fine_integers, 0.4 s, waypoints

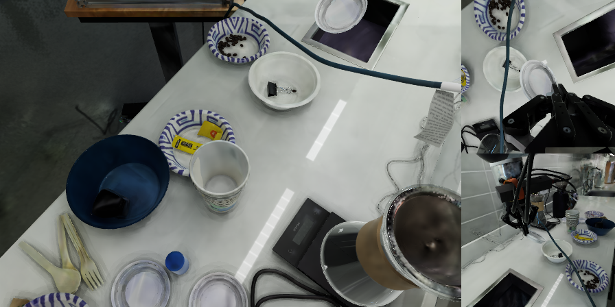R 446 485 199, 5 -11 -99, -49 86 -12, 7. Camera 959 240 540, -46 1 -89, 1 100 0
44647,48450,19907,-7915,30111,-1894,672

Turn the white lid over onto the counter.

44345,37264,22421,-3097,30962,3696,25
